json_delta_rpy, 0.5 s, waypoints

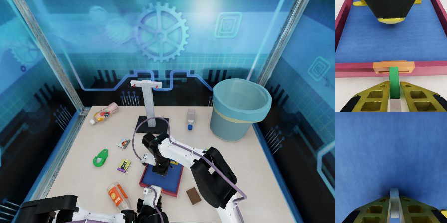R 293 -23 40, 1 -1 -100, 97 -25 1, 8. L 180 7 37, 80 -20 -57, -25 -97 -1, 10. Camera -42 -63 807, 69 3 -72, 2 -100 -1

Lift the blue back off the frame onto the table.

{"right": {"position": {"x": -2.8, "y": 0.1, "z": 11.5}, "rotation": {"roll": -1.7, "pitch": -8.9, "yaw": 0.4}, "grip": 0.00}, "left": {"position": {"x": 0.0, "y": -0.2, "z": 0.0}, "grip": 0.00}}
